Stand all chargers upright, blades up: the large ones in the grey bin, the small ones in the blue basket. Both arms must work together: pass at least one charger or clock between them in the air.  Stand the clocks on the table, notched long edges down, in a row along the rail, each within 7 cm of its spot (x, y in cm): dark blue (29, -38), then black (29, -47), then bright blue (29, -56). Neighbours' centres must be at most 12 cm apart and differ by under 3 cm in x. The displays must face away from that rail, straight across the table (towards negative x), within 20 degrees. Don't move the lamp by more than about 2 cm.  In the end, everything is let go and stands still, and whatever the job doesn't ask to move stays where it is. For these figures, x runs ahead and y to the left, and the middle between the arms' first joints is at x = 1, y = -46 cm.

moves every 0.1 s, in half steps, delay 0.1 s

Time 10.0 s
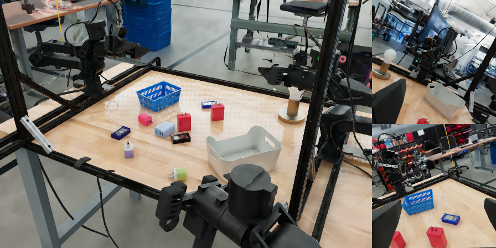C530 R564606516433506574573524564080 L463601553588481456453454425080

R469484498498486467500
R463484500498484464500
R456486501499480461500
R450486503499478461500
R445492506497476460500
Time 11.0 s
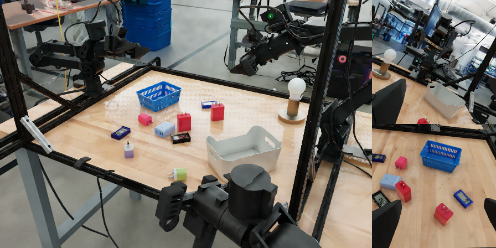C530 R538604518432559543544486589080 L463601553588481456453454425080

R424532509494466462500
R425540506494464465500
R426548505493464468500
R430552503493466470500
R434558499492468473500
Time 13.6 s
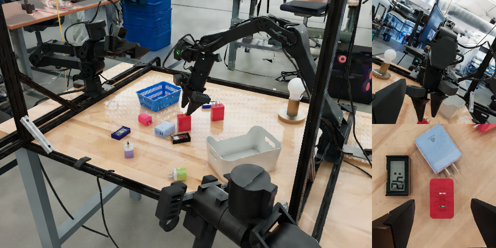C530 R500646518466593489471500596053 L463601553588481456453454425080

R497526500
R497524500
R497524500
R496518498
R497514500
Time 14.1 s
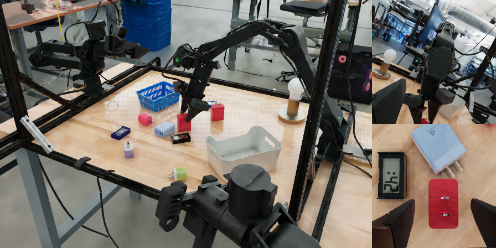C530 R499651517466593489470500596053 L463601553588481456453454425080

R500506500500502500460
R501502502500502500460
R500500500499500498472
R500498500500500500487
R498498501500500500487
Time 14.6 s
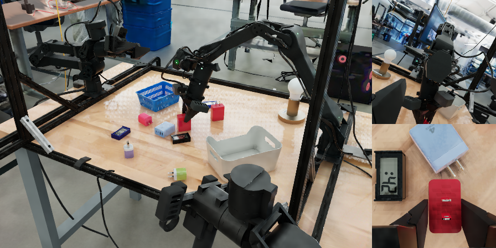C530 R499653517466594489471501596027 L463601553588481456453454425080

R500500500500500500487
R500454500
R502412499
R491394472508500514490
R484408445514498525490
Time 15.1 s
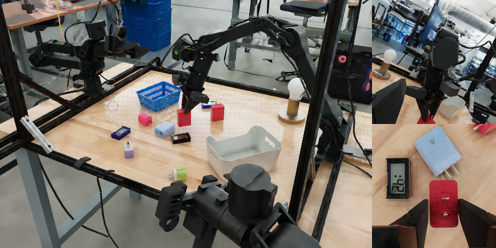C530 R499642517465593490471499596022 L463601553588481456453454425080

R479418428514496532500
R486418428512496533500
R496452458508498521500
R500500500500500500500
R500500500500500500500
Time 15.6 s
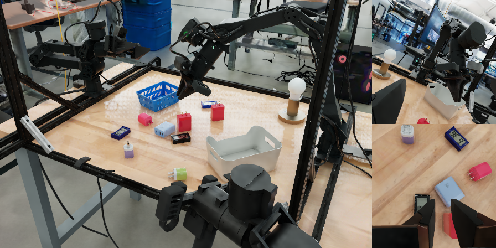C530 R495625503446584498471484594014 L463601553588481456453454425080

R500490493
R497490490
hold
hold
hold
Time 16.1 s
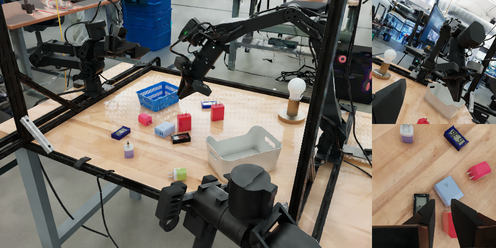C530 R495624503445584498471483594014 L463601553588481456453454425080

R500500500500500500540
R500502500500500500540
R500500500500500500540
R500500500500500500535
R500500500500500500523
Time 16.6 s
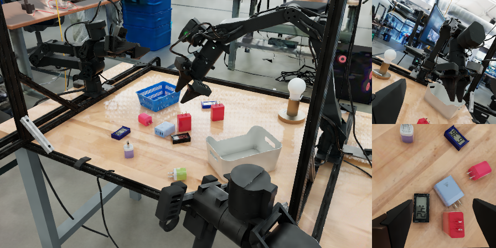C530 R495624503445584498471483594064 L463601553588481456453454425080

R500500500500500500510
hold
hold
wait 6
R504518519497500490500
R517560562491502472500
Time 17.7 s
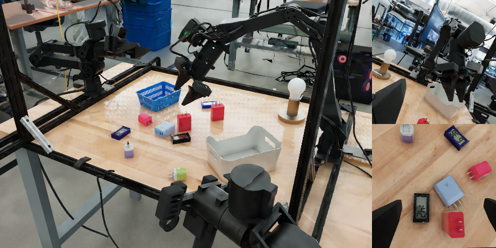C530 R495625504446584498471484594079 L463601553588481456453454425080

R533592595483504460500
R536580578482504466500
R519538536491502484500
R504506505
hold
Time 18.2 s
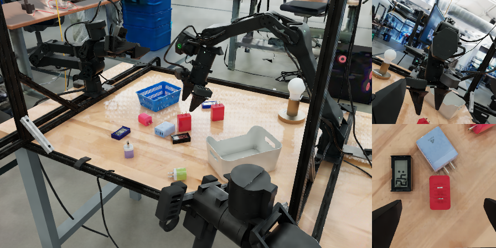C530 R501640518466594489471500596079 L463601553588481456453454425080

hold
hold
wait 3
R497510500500498500474
R496518498500498500474
R496524498500500500483
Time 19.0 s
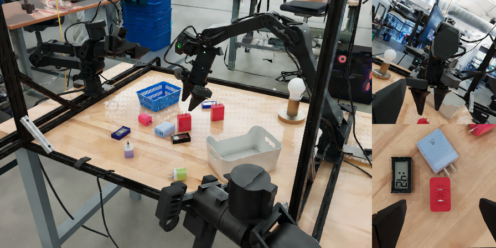C530 R501640518466593489471500596063 L463601553588481456453454425080

R497526500
R494526499
R497526500
R498526501
R496526501
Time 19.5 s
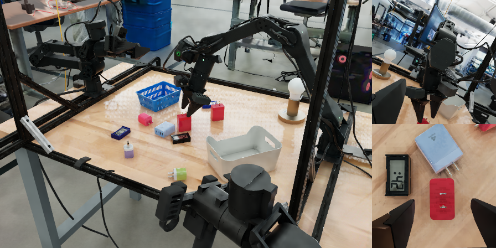C530 R500646517465593489470500596054 L463601553588481456453454425080

R497528500
R496526498
R497518500
R498514501
R500508500499500498460
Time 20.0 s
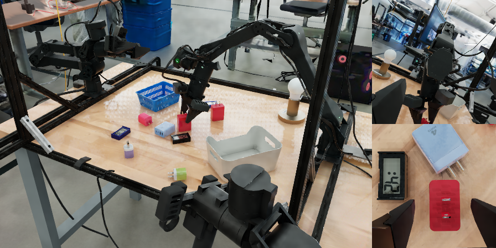C530 R499652517466593489470500595054 L463601553588481456453454425080

R500502500500500500460
R500502500500500500473
R500502500500500500487
R500500500500500500487
R500500500500500500487
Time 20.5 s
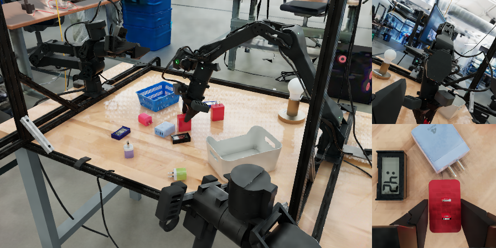C530 R499652517466593489470500595027 L463601553588481456453454425080

R500456500
R503410500
R492396473507498512490
R482408446514498525490
R479418428515498534490
R486418428513498535490
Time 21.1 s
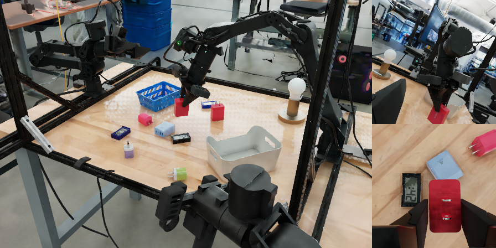C530 R497633510456590494469492595027 L463601553588481456453454425080

R495450459507498520490
R498482487502500506490
hold
hold
hold
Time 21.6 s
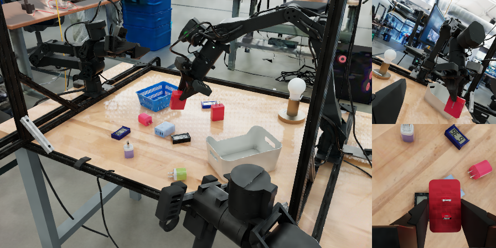C530 R495624503446584497471484594027 L463601553588481456453454425080

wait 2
R512502476498498497490
R541502415493496490490
R583508346488492481490
R624518315486492475490
R648528330488492474490
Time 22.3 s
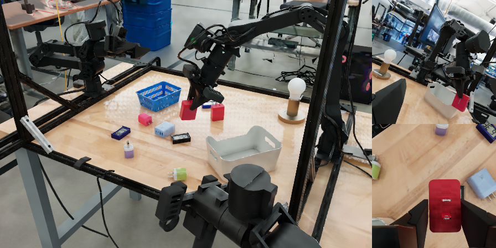C530 R507625483454588491466491594027 L463601553588481456453454425080

R640530373492494476490
R596522428498496484490
R541508475500500493490
R508500497
hold
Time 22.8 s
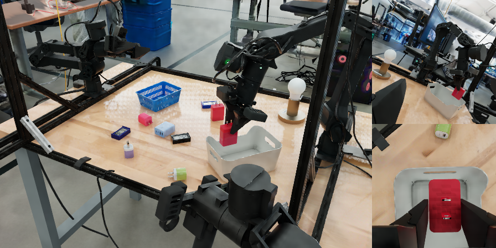C530 R530629461467594487462500593027 L463601553588481456453454425080

hold
hold
R500510500
R498522501
R498528501500498500490
R498528501
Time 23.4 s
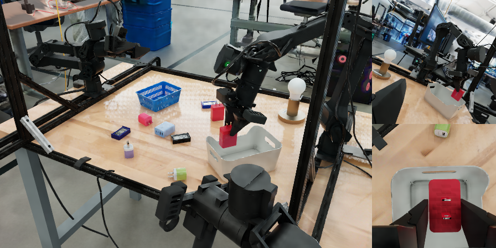C530 R530632461467593487463500593027 L463601553588481456453454425080

R498528501
R500528500
R500528500
R500526500
R500528500
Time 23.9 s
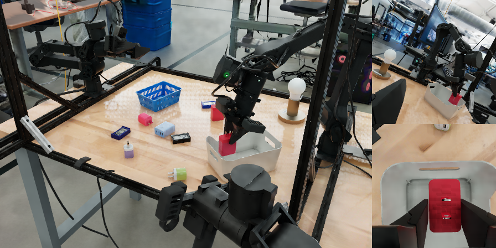C530 R530639461467594487462500592027 L463601553588481456453454425080

R500528500
R499528498
R500528500
R500528500
R500528500
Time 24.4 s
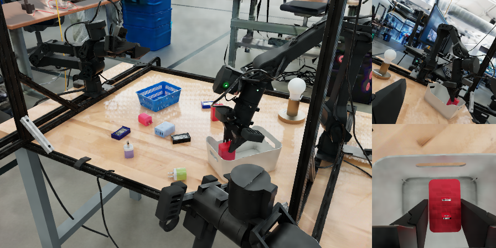C530 R530646461467594487462500592027 L463601553588481456453454425080

R500528500
R500528500
R500520500
R500512500
R500504500
